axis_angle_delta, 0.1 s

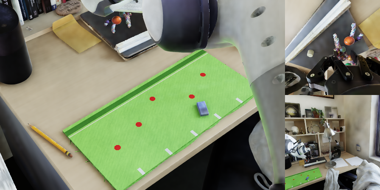R 769 407 75, 42 8 -90, -10 99 4, 48. Camera -151 173 701, 69 13 -71, 18 -98 -1

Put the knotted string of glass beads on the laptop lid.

position: 0.5 -0.5 -2.3; rotation: 0.12 0.12 -0.99 3.0; gripper: 0.8
